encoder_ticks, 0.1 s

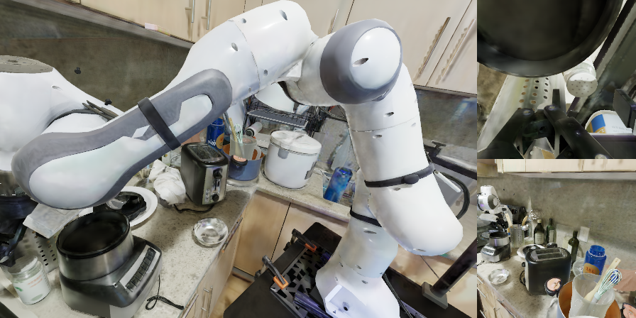R joints 34 33 21 -93 -22 138 23, 465 586 156, 20 16 -97, -65 76 -1, 59. Camera 31 523 523, 59 -69 -42, -70 -69 16
2439,2422,2290,984,1796,3614,2315,59

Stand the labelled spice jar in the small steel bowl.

2469,2480,2260,1023,1773,3631,2370,58
